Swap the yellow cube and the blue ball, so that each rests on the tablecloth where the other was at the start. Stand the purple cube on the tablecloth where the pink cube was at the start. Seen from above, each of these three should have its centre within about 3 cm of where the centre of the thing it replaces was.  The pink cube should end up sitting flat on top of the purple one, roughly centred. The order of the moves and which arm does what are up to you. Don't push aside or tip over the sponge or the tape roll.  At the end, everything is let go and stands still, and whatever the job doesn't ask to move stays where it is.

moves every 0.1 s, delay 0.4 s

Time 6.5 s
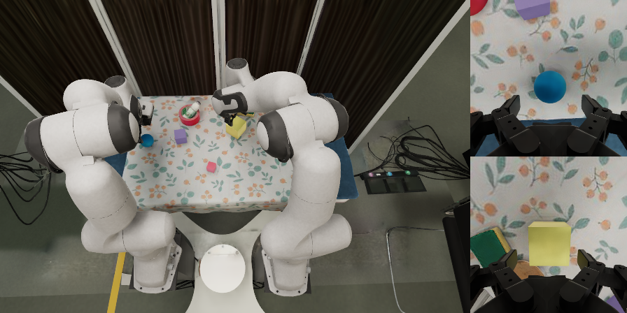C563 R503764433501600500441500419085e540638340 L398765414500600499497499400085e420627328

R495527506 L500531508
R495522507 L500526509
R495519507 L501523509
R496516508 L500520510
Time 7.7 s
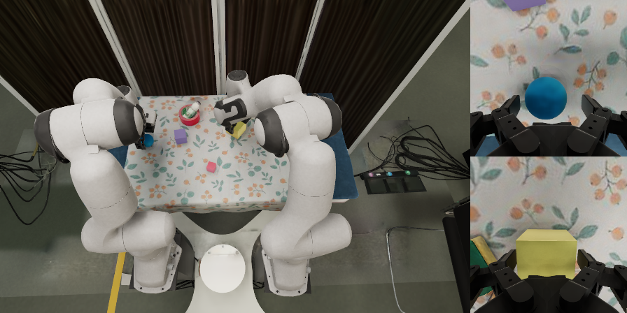C563 R504777431501600499441499419085e539643346 L398777412500600498498498400085e420632336

R498506505 L500511508
R499503504 L499509506
R499501503 L498505505
R500499502 L497501503
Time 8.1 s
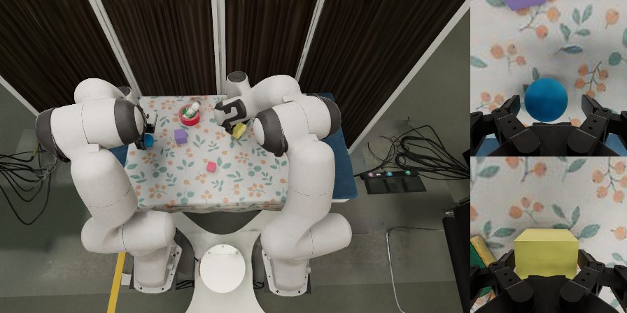C563 R504779431501600499441500419085e538643346 L398778413499600499498499400085e420632337

L498498502
L500496500
L501497499
L502497498
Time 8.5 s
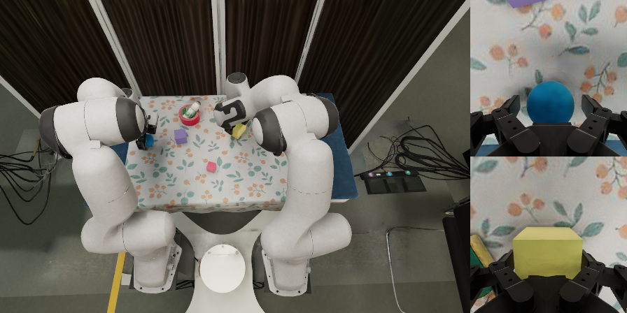C563 R503780432500600500441500419085e538645347 L399782414500600499497499400085e419634340

L502497497
L501497497
L501497497
L501497497
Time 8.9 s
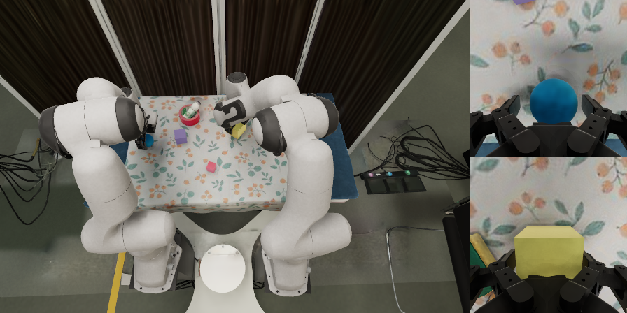C563 R503780433500600500441500419085e538645348 L398782415499600500497499400085e419634340

L501497497
R500499498500501500460 L501497497500500499460
R500499498500501500460 L501497497500500499460
R500499498500501500460 L501497497500500500460
R500499498500500500460 L500498497500500500460
R500499498500500500460 L500499497500500500460
R501499498500500500460 L500500497500500500460
L500501499500500500460
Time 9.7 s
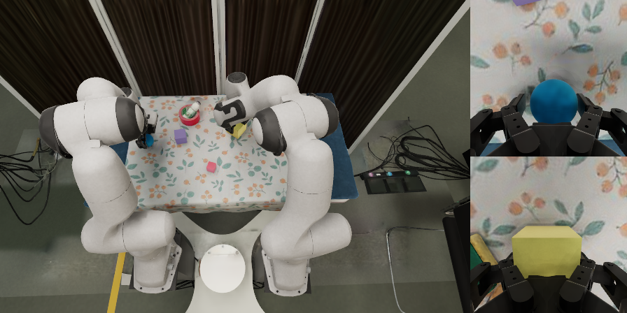C563 R503780433500600500440500420068e538645348 L398781415500600500497500400063e419634340

L500500500500500500460
hold
hold
hold
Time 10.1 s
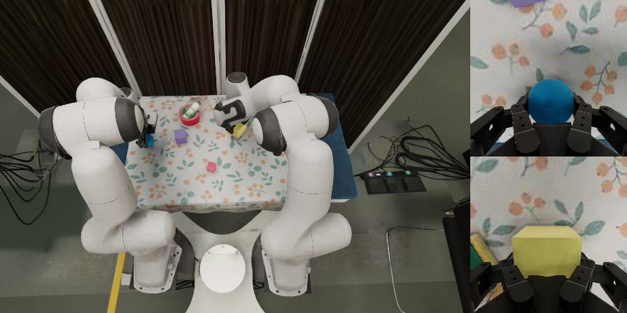C563 R503780433500600500440500420067e538645348 L398781414500600499497499400051e419634339

hold
R500493500 L499493501
R500486501 L499487501
R500469501 L499470501
R500454501 L499456500
